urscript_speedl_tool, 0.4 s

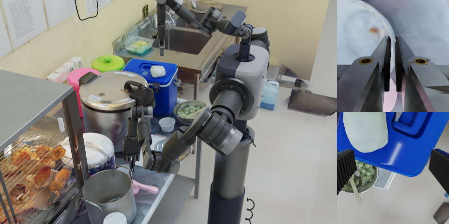R -41 998 2090, -1 99 15, -6 -15 99, 72. L -191 1381 1494, -7 99 -11, 92 11 38, 4. Camera 1426, 0 56 83, 100 0 0

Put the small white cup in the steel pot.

speedl(in_tool([0.000, 0.000, 0.000, 0.00, 0.00, 0.00]), a=5) # right
rq_move(1) # right
speedl(in_tool([0.000, -0.013, -0.051, 0.00, 0.00, 0.00]), a=5) # left
rq_move(247) # left
